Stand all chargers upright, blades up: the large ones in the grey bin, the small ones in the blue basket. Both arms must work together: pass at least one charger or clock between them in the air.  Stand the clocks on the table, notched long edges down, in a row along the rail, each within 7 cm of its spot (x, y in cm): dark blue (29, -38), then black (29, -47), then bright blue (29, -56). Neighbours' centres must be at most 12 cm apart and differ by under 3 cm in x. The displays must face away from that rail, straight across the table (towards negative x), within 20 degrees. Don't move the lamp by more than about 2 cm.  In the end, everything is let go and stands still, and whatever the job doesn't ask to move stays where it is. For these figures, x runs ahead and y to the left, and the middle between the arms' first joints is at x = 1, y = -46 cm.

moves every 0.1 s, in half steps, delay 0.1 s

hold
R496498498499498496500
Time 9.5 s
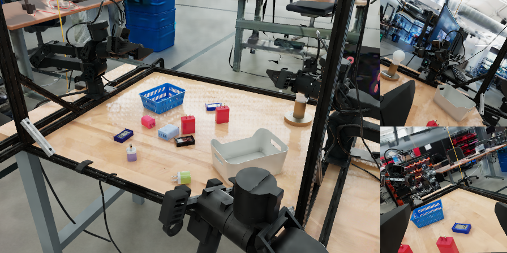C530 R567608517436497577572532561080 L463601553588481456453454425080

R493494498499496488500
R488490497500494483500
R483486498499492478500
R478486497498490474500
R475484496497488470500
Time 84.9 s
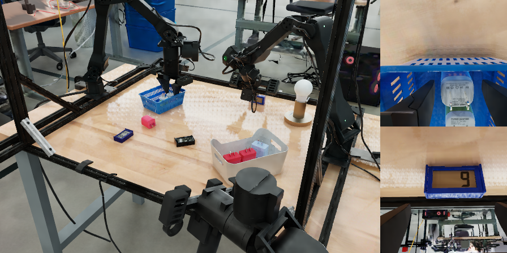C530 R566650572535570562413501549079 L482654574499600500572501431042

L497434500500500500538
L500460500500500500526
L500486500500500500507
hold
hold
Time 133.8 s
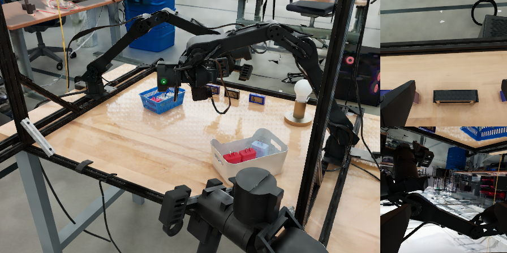C530 R504603512498525597401513495079 L543641585534570562587502451080

hold
hold
hold
hold
hold
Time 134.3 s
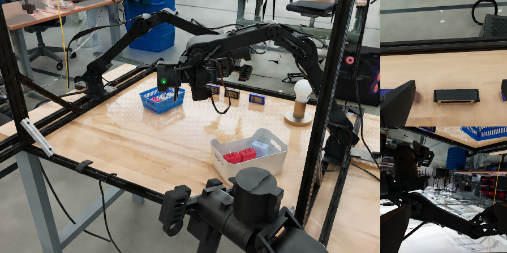C530 R504603512498525597401513495079 L543641585534570563587502451080

hold
hold
hold
hold
hold
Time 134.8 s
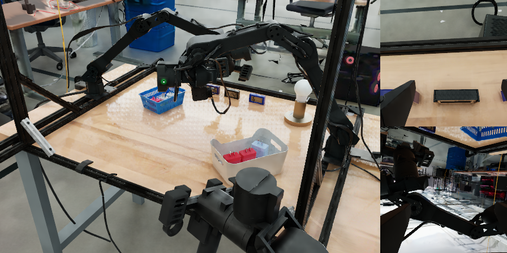C530 R504603512498525597401513495079 L543641585534570563587502451080

hold
hold
hold
hold
hold
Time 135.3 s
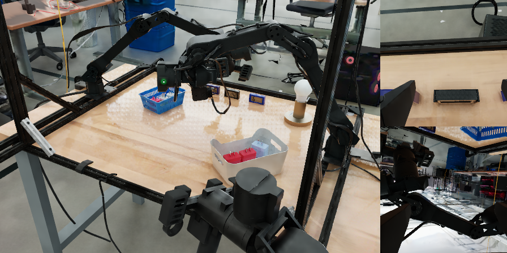C530 R504603512498525597401513495079 L543641585534570563587502451080

done
